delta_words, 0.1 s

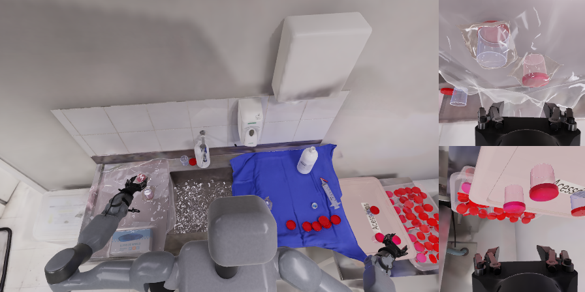R 912 1347 307, 78 41 46, -51 0 86, 67. L -487 1263 646, 14 52 84, -99 -1 17, 67. Camera 1710, -2 83 56, 100 2 0

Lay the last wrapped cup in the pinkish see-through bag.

R right 0 open 1 L right 64 up 15 near 14 tipaway 2 cw 10 open 1
